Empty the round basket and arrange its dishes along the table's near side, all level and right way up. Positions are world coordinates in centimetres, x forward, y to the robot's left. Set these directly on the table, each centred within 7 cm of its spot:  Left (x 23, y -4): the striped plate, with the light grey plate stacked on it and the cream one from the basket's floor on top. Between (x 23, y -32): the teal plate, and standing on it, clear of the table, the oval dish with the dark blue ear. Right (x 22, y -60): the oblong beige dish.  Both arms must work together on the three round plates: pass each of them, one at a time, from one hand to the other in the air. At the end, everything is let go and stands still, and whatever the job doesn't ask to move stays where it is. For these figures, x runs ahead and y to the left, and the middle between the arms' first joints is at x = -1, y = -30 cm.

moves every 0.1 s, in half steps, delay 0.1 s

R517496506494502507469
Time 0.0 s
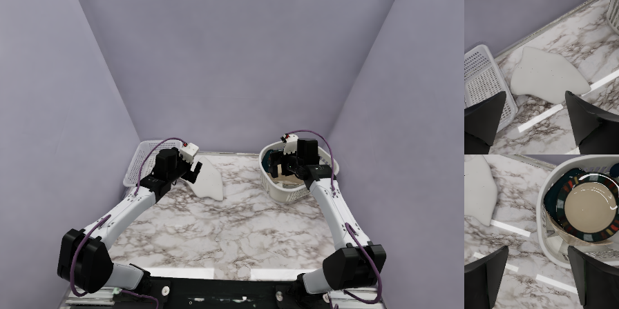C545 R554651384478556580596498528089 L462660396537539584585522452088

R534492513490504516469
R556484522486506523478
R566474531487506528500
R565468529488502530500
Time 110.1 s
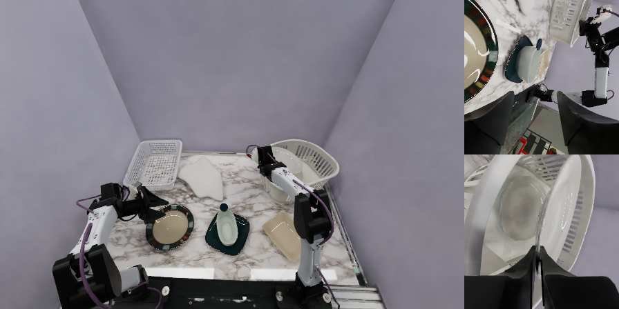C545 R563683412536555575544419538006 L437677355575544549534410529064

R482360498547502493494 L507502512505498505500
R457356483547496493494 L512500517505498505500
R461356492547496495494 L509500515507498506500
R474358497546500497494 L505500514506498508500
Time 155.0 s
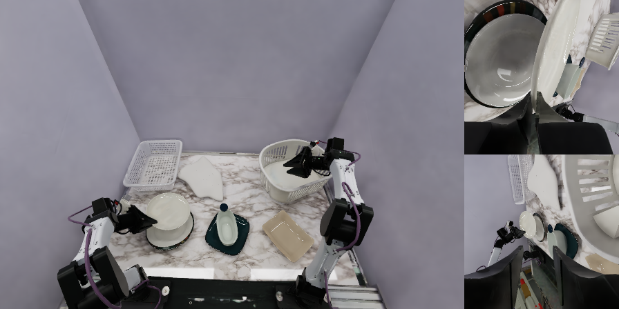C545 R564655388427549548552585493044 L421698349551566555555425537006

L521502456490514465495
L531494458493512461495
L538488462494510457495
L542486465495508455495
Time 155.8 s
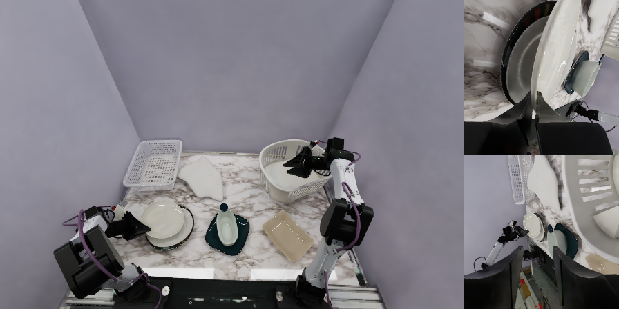C545 R564655388427549548552585493044 L414707346553567552560427533006

L549478469494502451495
L553474470491500454495
L555470471491500454495
L555470471489500454495
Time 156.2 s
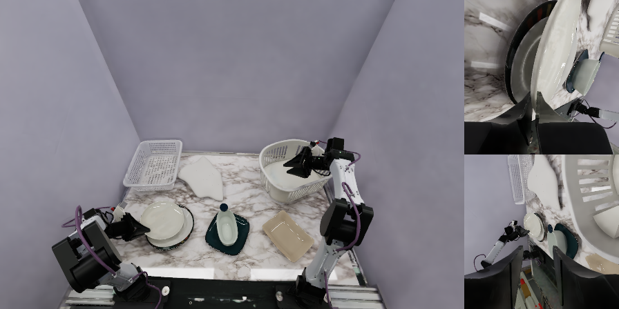C545 R564655388427549548552585493044 L414709346555565552559425531006

L557470469487500453495
L557468469487498453495
L555468471487498455495
L552466472488498458495
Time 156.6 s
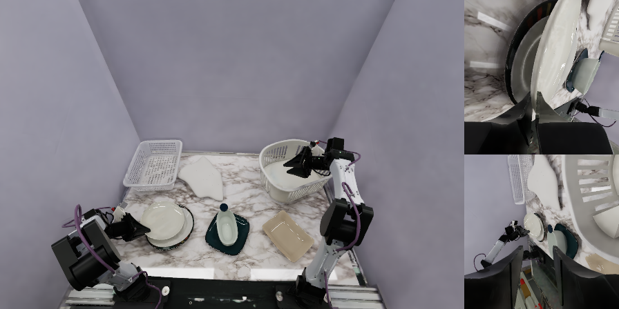C545 R564655388427549548552585493044 L414709345556564552558424530006

L550468473489498460495
L545470476490498466495
L538474479491498471495
L532478481489498477495
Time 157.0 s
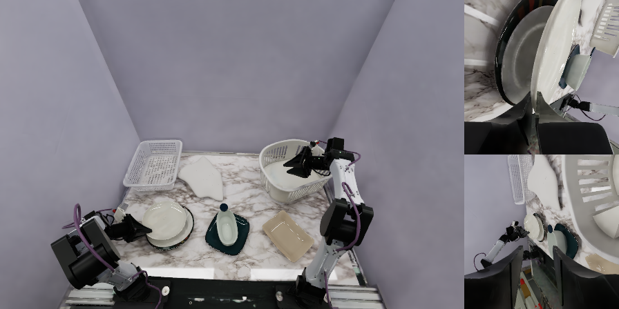C545 R564655388427549548552585493044 L417707344562559552551420531006

L525484484490498483495
L518490486490500489495
L511494490493500494495
L506496493495500497495
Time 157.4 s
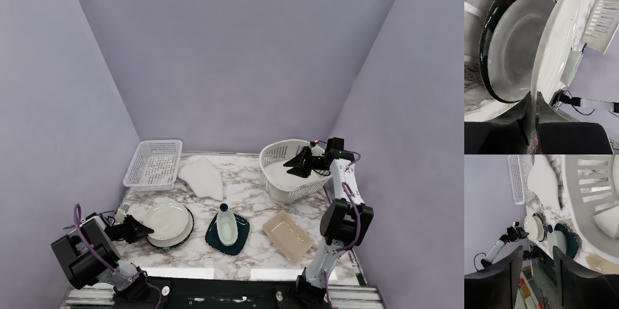C545 R564655388427549548552585493044 L420705343566556551545417533006

L503498497
hold
hold
hold
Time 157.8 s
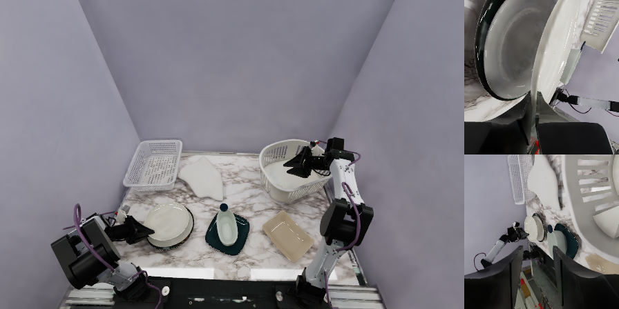C545 R564655388427549548552585493044 L421705342567555550543417535006

hold
L499512504
L501524504501498502495
L501524504
L500528506
L498526510
L497528512505500505495
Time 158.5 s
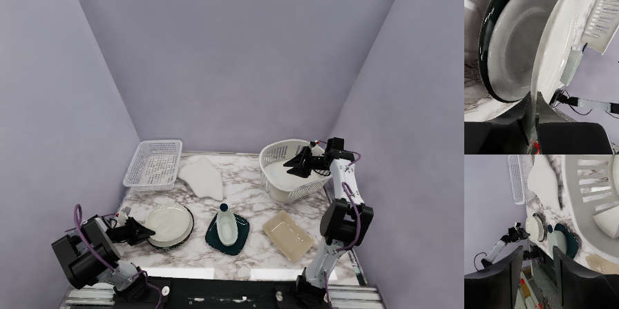C545 R564655388427549548552585493044 L421707342566555551543417535006

L498524508
L498524508
L496524509
L498528510
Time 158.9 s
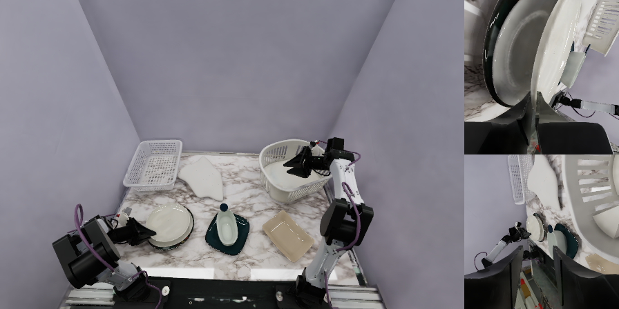C545 R564655388427549548552585493044 L421709342565556551544417534006

L498530508
L498524508
L499516506
L497512505
